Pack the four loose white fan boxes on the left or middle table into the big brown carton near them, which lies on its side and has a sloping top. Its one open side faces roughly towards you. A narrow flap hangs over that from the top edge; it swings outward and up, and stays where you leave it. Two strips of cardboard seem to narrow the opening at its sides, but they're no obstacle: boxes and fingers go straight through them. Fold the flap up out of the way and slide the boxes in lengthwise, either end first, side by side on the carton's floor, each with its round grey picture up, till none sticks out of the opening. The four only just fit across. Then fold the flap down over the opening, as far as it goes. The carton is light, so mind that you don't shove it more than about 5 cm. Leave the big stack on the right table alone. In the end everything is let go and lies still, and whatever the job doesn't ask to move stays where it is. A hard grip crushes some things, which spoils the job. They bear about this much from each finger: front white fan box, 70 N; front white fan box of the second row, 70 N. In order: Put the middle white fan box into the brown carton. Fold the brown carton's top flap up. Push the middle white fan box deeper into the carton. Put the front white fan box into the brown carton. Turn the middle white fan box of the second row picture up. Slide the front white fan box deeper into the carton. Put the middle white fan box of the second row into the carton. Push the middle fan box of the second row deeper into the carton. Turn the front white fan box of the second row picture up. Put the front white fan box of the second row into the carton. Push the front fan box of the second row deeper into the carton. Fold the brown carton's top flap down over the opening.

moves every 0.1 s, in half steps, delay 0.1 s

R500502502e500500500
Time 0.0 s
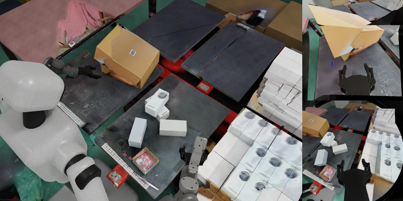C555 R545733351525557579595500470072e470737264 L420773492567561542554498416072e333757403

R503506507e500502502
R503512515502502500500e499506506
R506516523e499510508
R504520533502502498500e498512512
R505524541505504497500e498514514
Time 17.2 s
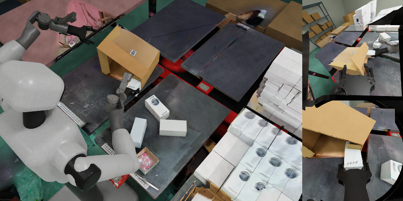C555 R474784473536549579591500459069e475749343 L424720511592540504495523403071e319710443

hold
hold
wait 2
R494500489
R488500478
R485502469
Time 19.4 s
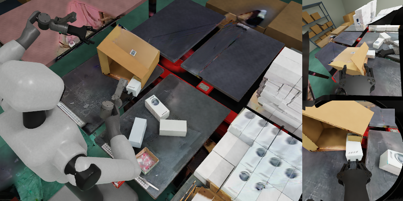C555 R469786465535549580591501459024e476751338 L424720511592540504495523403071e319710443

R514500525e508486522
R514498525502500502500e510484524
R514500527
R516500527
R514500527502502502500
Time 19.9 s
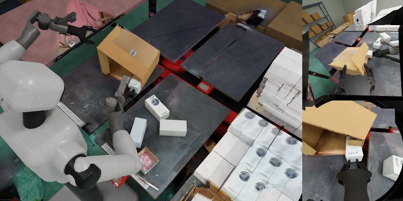C555 R472786472534549580591503459023e477748343 L424720511592540504495523403071e319710443

R513498521
R510500522
R512500524
R516500527502500502500e506482525
R512500522e509482520
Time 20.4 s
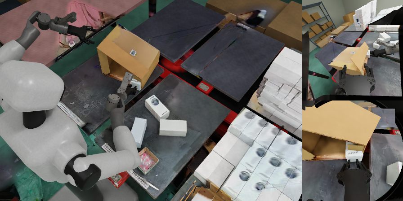C555 R474787479534549581591506458023e476745348 L424720511592540504495523403071e319710443

R514498523
R510500524
R511500520
R511500518502500502500
R511500520
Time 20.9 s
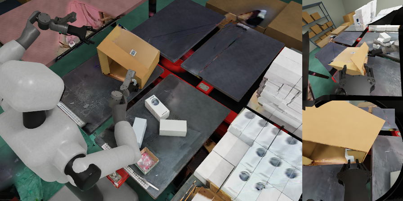C555 R477787484533548581591506459023e476743352 L424720511592540504495523403071e319710443

R504496501
R493492483
R488496474e521500483
R489498472e521498483
R490486476
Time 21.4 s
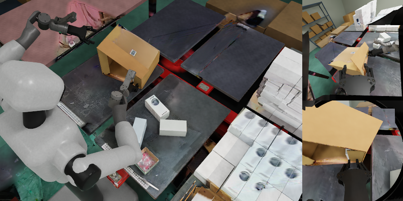C555 R476785481533548581591507458023e478742351 L424720511592540504495523403071e319710443

R490482478
R488488476
R488490474
R491492480
R493488483500500502540
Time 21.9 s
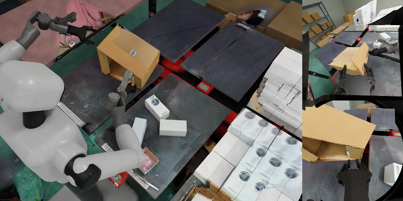C555 R473781476533548581591507459023e481743347 L424720511592540504495523403071e319710443

R495482483500500500540
R493480483500500500538
R493480483498500500519e515492495
R493480483498500502508e515492495
R497484491
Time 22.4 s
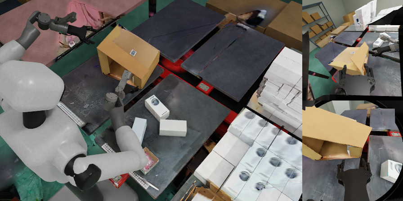C555 R472776472533548581591507459071e483743345 L424720511592540504495523403071e319710443

R500496498
hold
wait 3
R503496496500498498500e511494498
R508484487499492496500e536476492
R513472472494484491500e568450484
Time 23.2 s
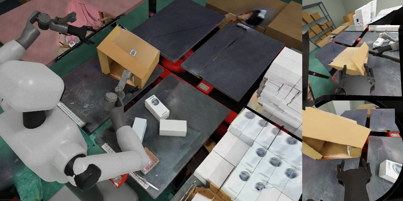C555 R472775471531549581592506461072e489738343 L424720511592540504495523403071e319710443

R525466450488478488500e594422472
R534470421482474487500e607396456
R548480389474476487500e607378438
R554492357467484492500e593366421
R552500333462490499500e572366405
